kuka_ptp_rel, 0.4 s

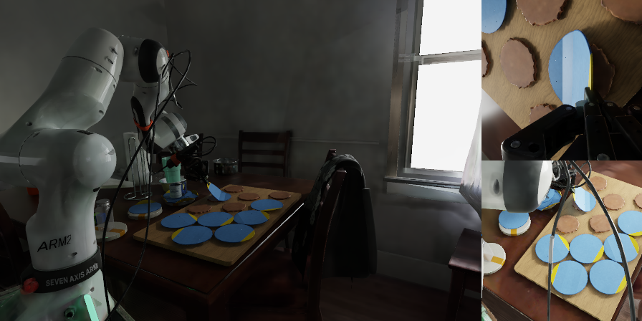R joints 26 37 13 -97 -53 126 28, 610 326 89, 38 -39 -84, -58 60 -54, 2. Camera -123 -622 437, 69 69 -21, 70 -71 -4

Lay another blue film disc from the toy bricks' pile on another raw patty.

PTP_REL {A1 -0.08, A2 -0.10, A3 0.07, A4 -0.10, A5 -0.04, A6 0.03, A7 0.03}
GRIP(0.0)
